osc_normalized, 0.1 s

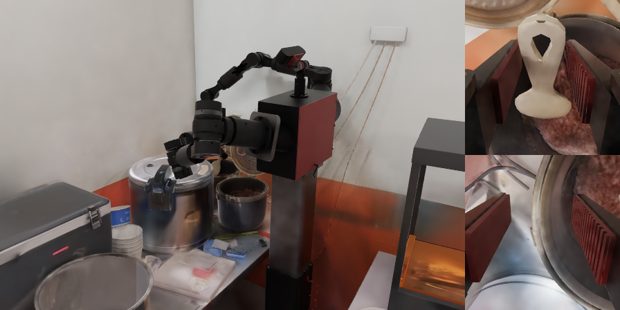R 652 -245 240, 17 3 -98, -84 -52 -16, 46. L 505 -285 283, 25 -78 -57, -85 10 -51, 33. Camera -763 1386 1045, 55 -76 -34, -81 -59 0

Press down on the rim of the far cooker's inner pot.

[0.016, 0.013, -0.017, 0.013, -0.016, -0.034, -0.13, -0.004, -0.008, -0.022, 0.000, 0.000, 0.000, 1.00]
